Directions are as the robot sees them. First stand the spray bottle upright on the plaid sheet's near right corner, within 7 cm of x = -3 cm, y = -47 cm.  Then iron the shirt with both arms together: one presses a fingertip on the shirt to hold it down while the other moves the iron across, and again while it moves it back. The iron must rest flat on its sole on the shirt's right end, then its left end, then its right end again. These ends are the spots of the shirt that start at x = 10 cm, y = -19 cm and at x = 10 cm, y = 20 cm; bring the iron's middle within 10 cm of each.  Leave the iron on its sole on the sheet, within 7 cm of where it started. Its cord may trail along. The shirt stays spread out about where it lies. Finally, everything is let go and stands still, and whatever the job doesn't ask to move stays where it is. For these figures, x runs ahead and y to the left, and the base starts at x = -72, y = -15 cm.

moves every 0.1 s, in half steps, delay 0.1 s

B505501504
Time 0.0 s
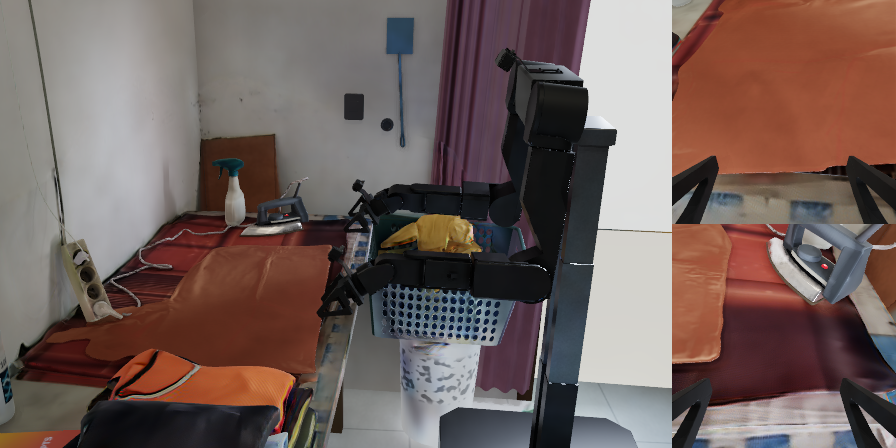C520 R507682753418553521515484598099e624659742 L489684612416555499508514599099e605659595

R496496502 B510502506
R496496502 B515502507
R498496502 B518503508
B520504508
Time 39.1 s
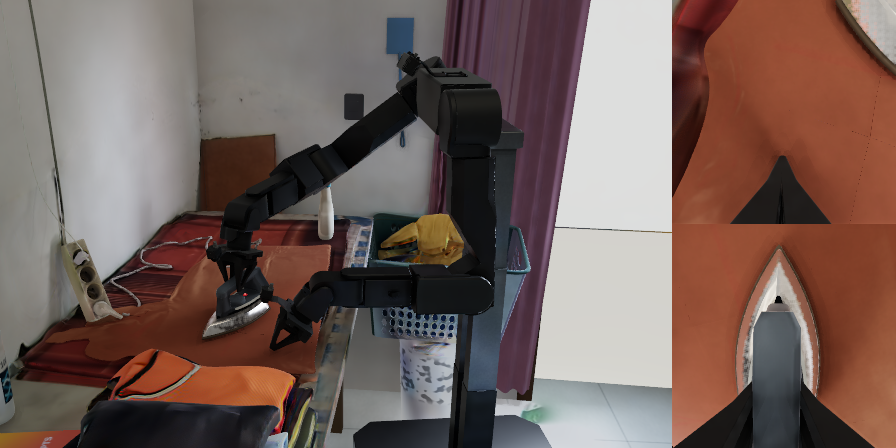C520 R438677621488597479413500549027e481617699 L463695584437578494491501600000e572661584

R512502473 L506514502
R510500471 L506514502
R512502475 L506514502
R512502479 L506514502
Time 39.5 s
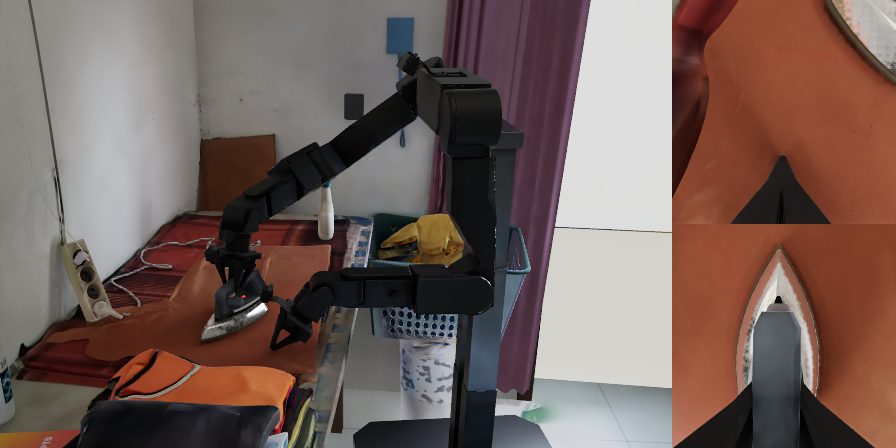C520 R438677618488597479412500548027e480615696 L463695584437578494491501600000e572661584

R513502485 L506514502
R513500487 L506514502
R513500487 L506514502
R513500487 L506514502
R513500487 L506514502
R513500487 L506514502
R511500489 L506514502
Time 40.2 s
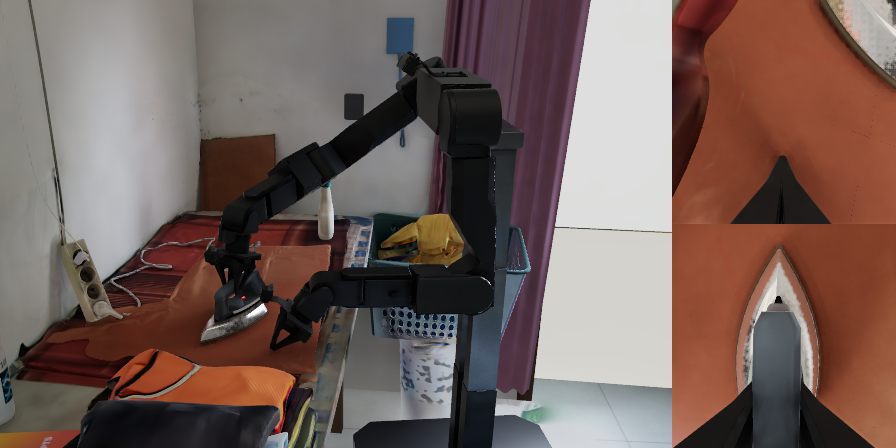C520 R438677617488597479412499548027e480615695 L463695584437578494491501600000e572661584

R509500493 L506514502
R506500496 L506514502
L506514502
L506514502
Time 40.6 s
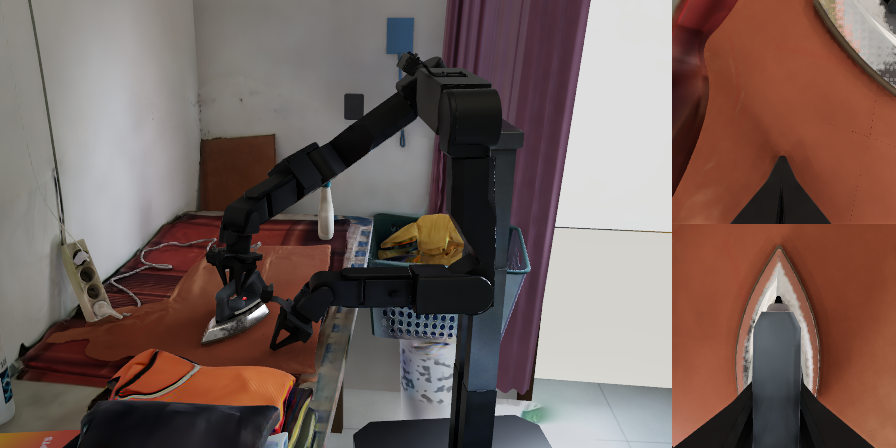C520 R439677616489597479412500547027e480615695 L463695584437578494491501600000e572661584

L506514502
R502500520 L506514502
R505502541 L506514502
R511502565 L506514502
R509504587 L506514500
R502504578 L508514499
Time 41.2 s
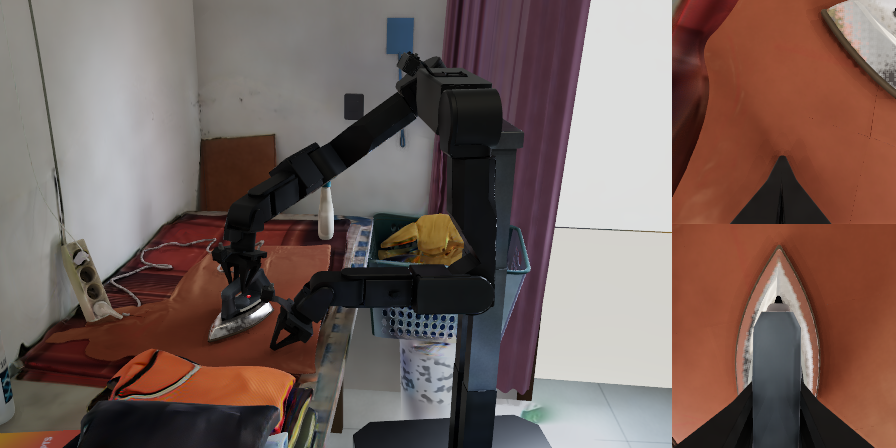C520 R442677620489597478410500544027e481616700 L463695584437577494491501600000e572661584

R499504580 L508514499
R505504585 L508514499
R507504591 L508514499
R504504595 L508514499
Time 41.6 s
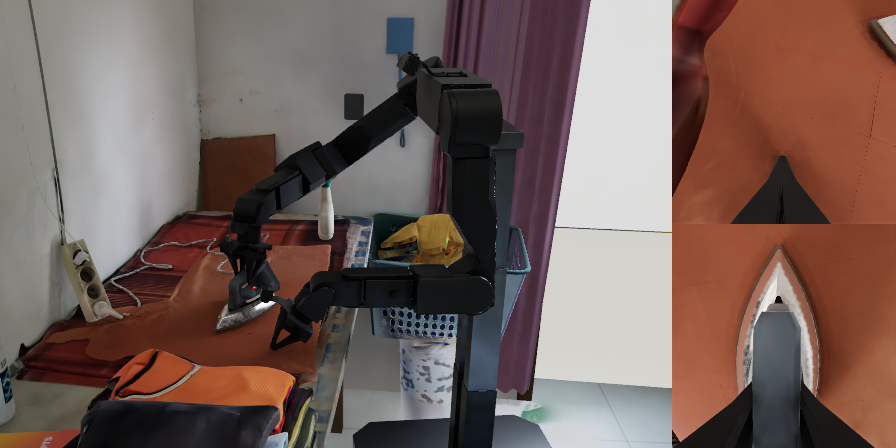C520 R444677632489597477410500544027e482618713 L463695584437578494491501600000e572661584

R504504595 L508514499
R506504593 L508514499
R506504595 L508514499
R508504597e521486582 L508514499
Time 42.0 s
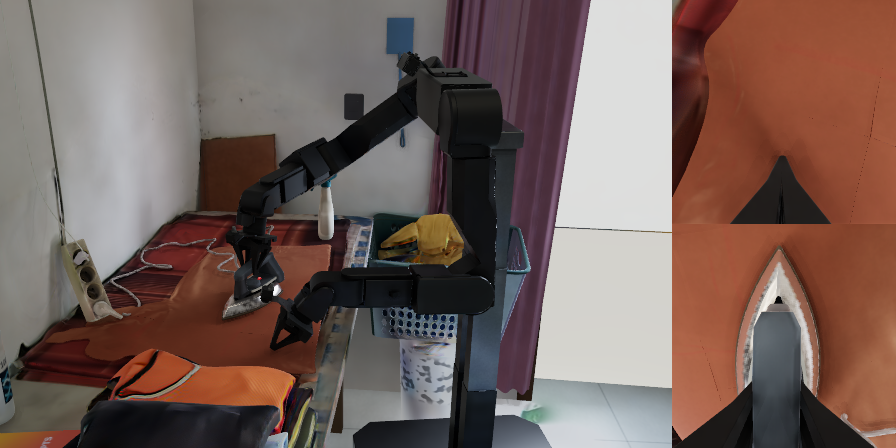C520 R445677646489597477411501545027e485618727 L463695584437578494491501600000e572661584

R506504593e522482578 L508514499
R504504597 L508514499
R506504597 L508514499
R510504593 L508514499
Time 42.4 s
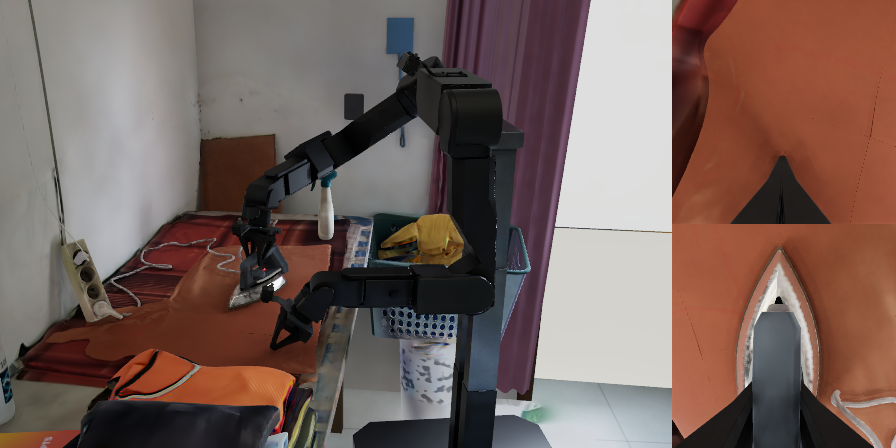C520 R447677660489597477411501545027e489616739 L463695584437578494491501600000e572661584

R510506593 L506514499
R510504597 L508514499
R510504597504506500490 L508514499
R508504601504506500490 L508514497
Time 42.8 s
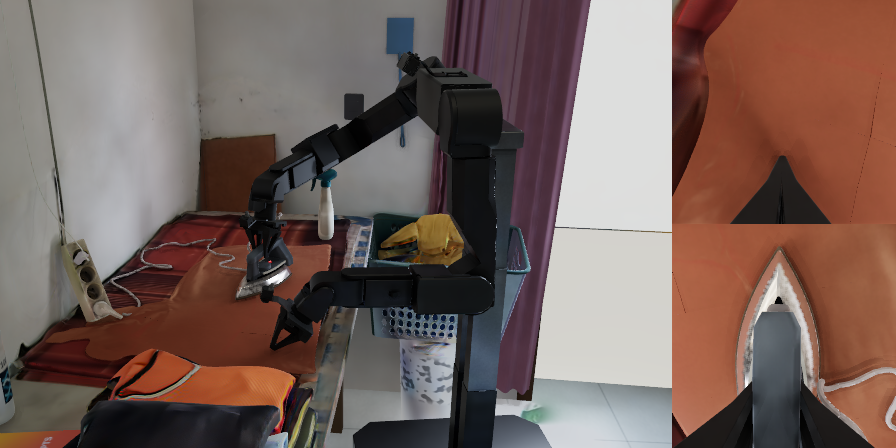C520 R450677673490597477410501544027e494613750 L463695584437578494491501600000e572661584

R508504597 L508514497
R508506593504506500490 L508514497
R504504575504508500490 L508514497
R505504563504506500490 L508514497
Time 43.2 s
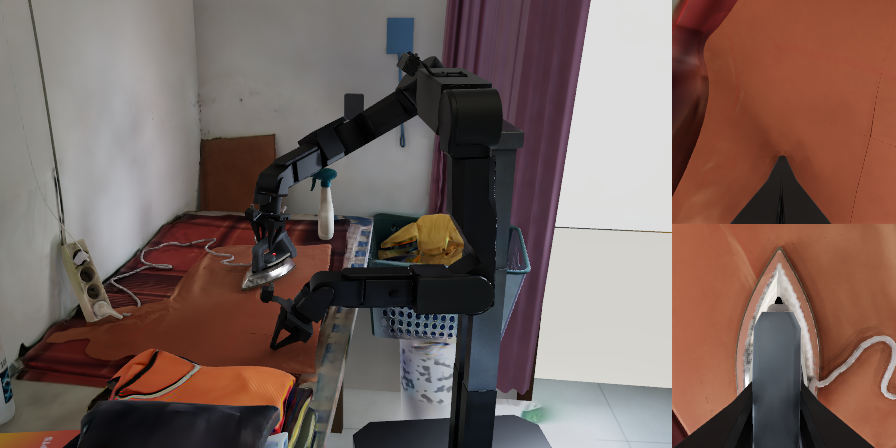C520 R451677686489597477410501544027e499610759 L463695584437578494492501600000e572661584

R505504557 L508514497
R507504561504506500490 L508514497
R503504560504506500490 L506514497
R504504552504504500490 L508514497
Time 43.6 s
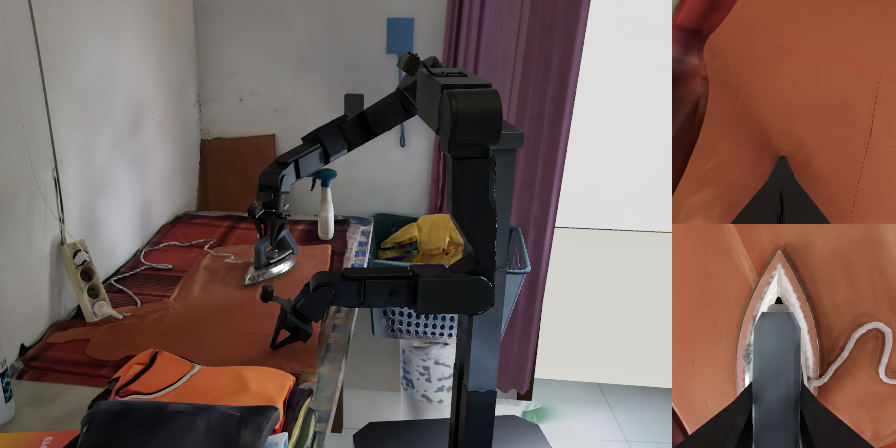C520 R452677692489597476410501544027e502608763 L463695584437578494492501600000e572661584

R502504548504506500490 L508514497
R502504546504506500490 L506514497
R502504546504506498490 L506514497
R502504548504506498490 L508514497
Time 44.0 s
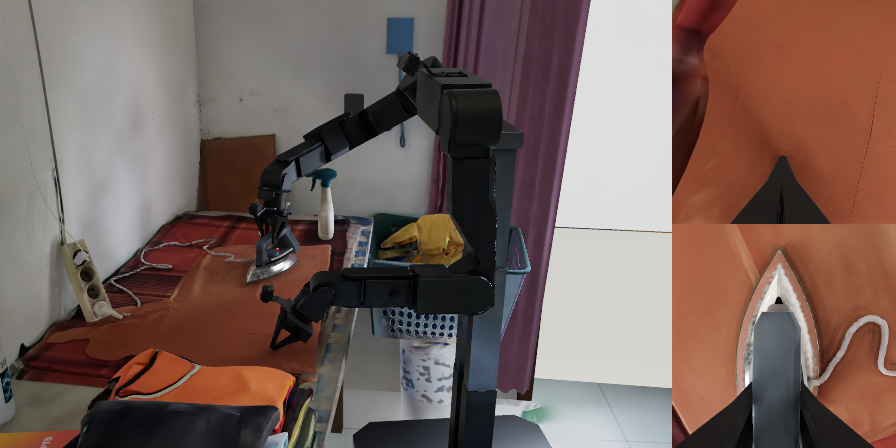C520 R453677695489597476410501544027e503607765 L463695584437578494492501600000e572661584

R502504544504506500490e522500520 L508514497
R501504538504506500490e521502516 L506514497
R499504532504506500490 L506514497
R498504530506504500490 L508514497
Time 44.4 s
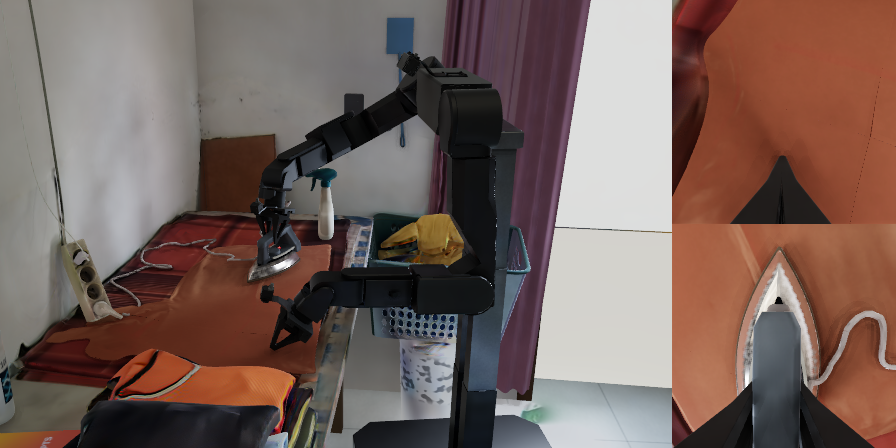C520 R454677697490596475410502544027e505607767 L463695585437578494492501600000e572661584

R498504528506504500490 L508514497
R498502528506506502490 L506514497
R498502526504504502490 L506514497
R500502522 L508514497
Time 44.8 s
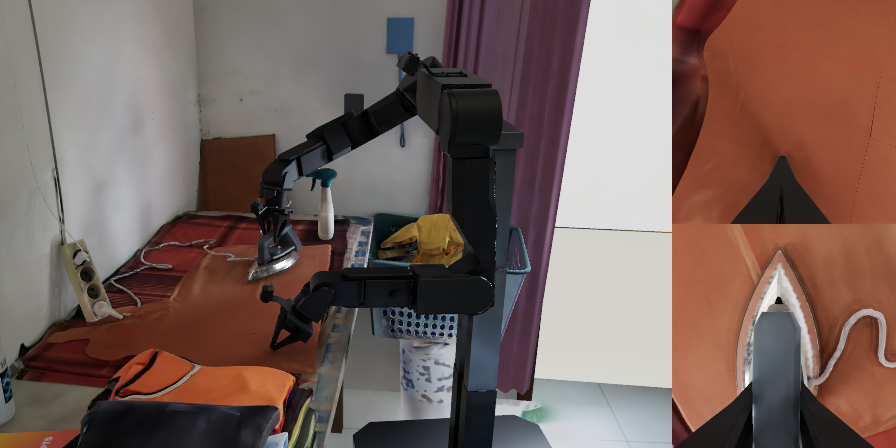C520 R454677698490597476411501545027e506607767 L463695585437578494492501600000e572661584

R499502512 L508514497
R498502506 L508514497
R498502504 L506514497
L508514497
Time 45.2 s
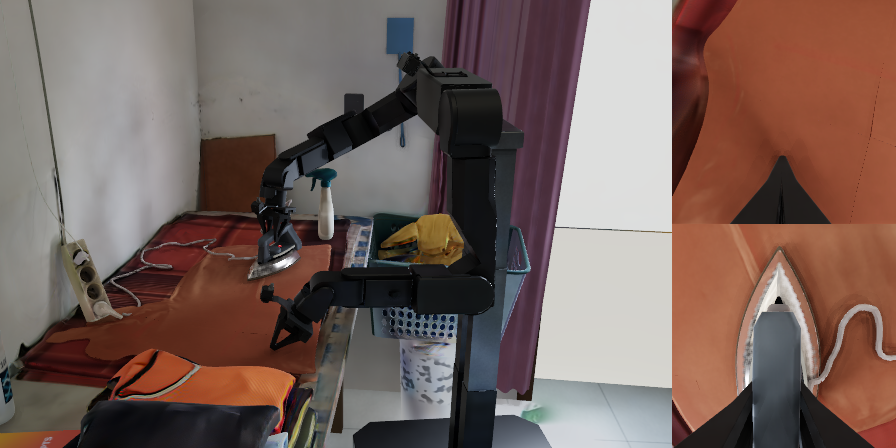C520 R454677700489597477411501545027e506607768 L463695585437578494492501600000e572661584

L508514497
L506514497
L506514497
L508514497
R498472506 L508494497
R497444510502502500490 L510474497
R487442535500506502490 L515456493
R474446542494504505490 L515440489
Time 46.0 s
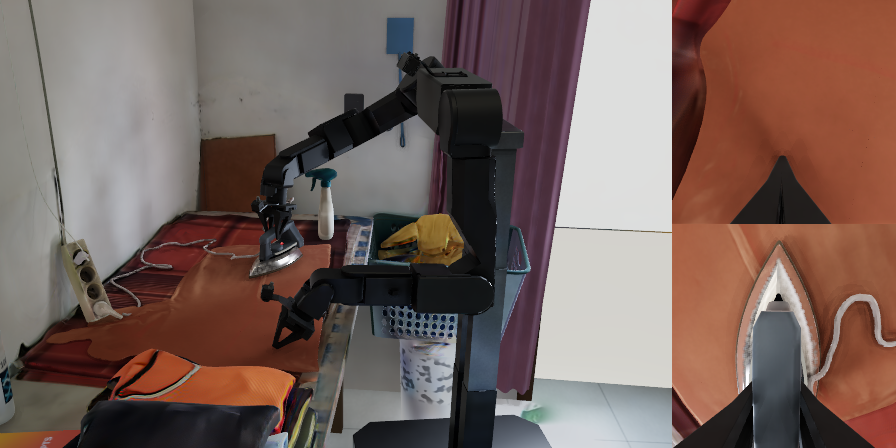C520 R455677705492598482412502548027e508605770 L465694585441581495492501600000e572661584

R463446539491504507490 L509432487499500508500
R453450540493508509490 L504424480497498512540
R448452546493508511490 L506420476497498512540
R450456548493508509490 L514424475497498510540
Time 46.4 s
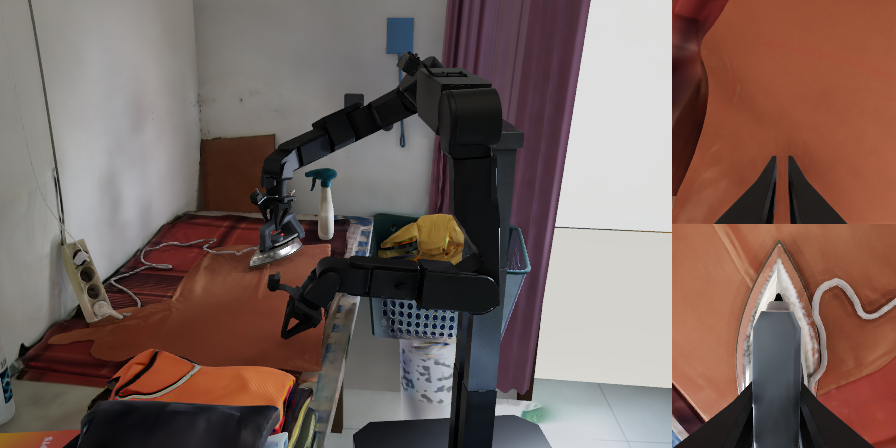C520 R453675718492598483415502552027e511601775 L470688588443582497494499600019e575661584

R452458552493510509490 L513428469495496510540
R451458554493510509490 L511430467493496511528
R453456554493510509490 L509432467493498511514
R455456555493510509490e511486511 L505446468495498510500
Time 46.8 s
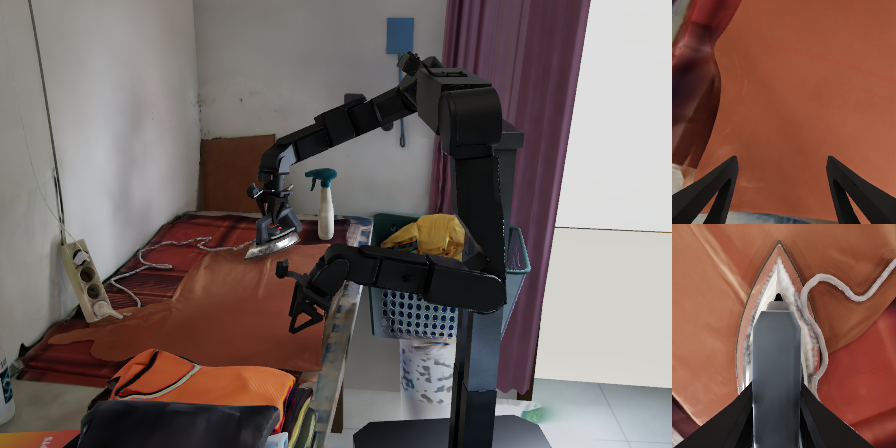C520 R450675731492598484418502557027e514597778 L474681588443582497494499600069e578660584

R457456555493510509490e513486511 L494458469495496510500
R463464555493512509490 L490466473495496510500
R481478559496510506490 L490468473495498508500
R485478563495512508490 L492470475495498508500
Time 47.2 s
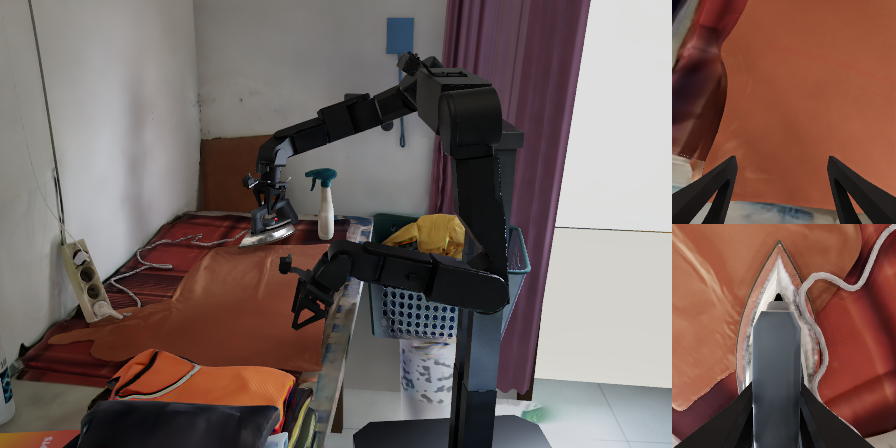C520 R446672745489598484422502562027e517595780 L476679587443582497494499600069e579660583

R487476561495512508490 L490468473495496510500
R491478561496512506490 L492474479495498508500
R493480560496512506490 L493484489
R495480558496512506490 L497492494
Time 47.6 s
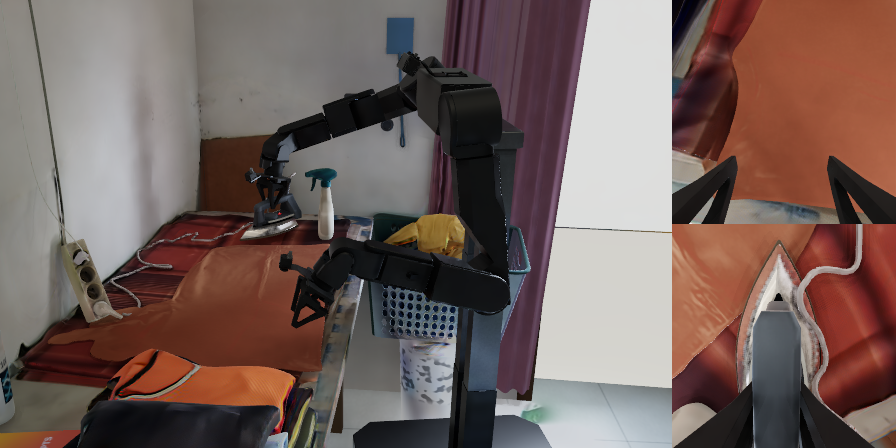C520 R447672759487598485427501568027e520592783 L475676585441581496493500600069e580660582

R496488552495510508490 L498494496
R492494544493508507490 L498496498
R491498531496506506490
R488496523496506506490
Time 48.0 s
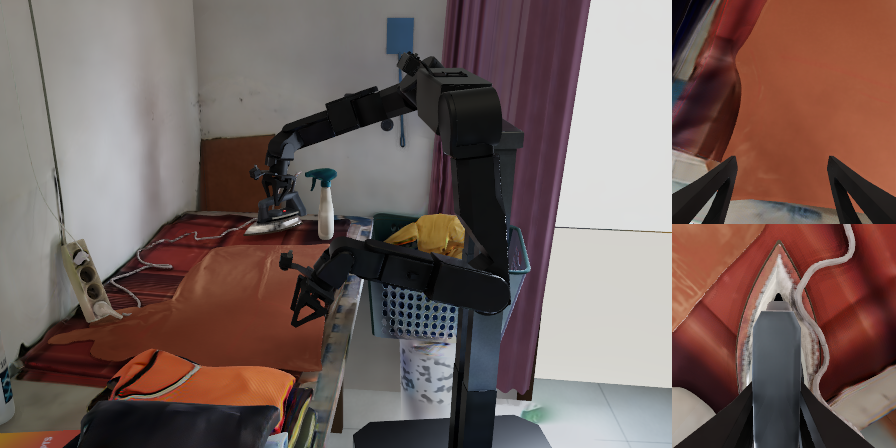C520 R450674771486598485431502573027e523591784 L475676584440580495493500600069e580660582

R485490509496504506490
R482494495496502506490
R481500486495498508490
R482504480496498506490
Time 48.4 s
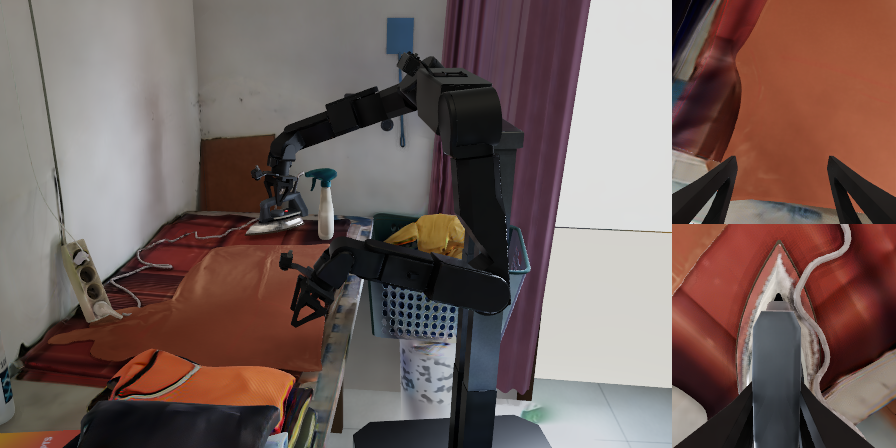C520 R451676776485598486434501575027e523591784 L475676584440580495493500600069e580660582

R482504474494498505490
R480502472494496505490
R480504472494496505490 Le497498490
R480504474494498505490 Le497498488
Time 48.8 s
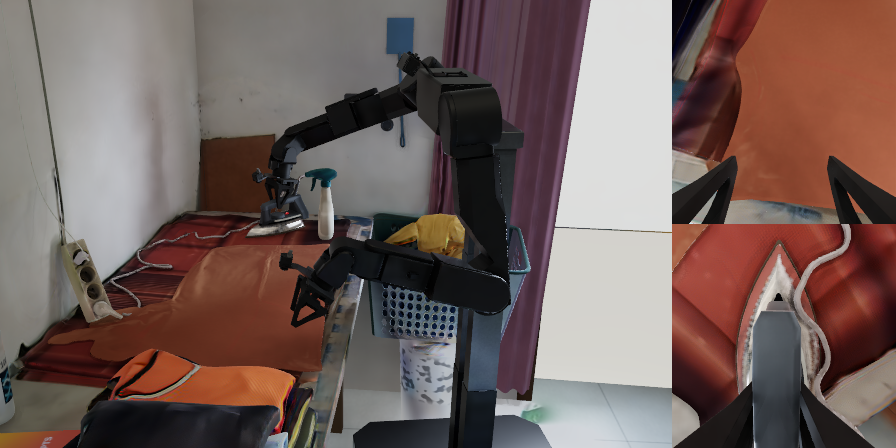C520 R451679777485598486434500575027e522592784 L475676584440580495492500600069e580660581

R482502474496498504490
R484502473496496504490 L499500510
R482500472496496504490 L499500510
R482500472496498504490 L500500506
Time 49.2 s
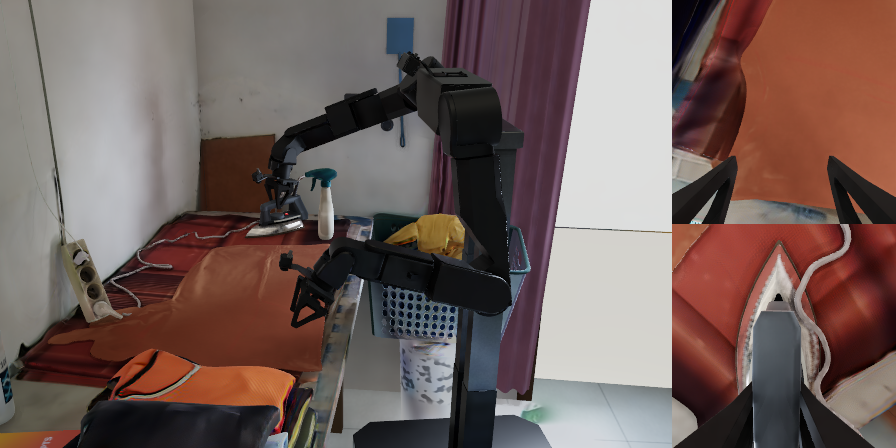C520 R451679777484598486434500575027e522592784 L475676583440580494492501600069e580659580

R482500472 L500500504
R482500472
R486500473
R486500475
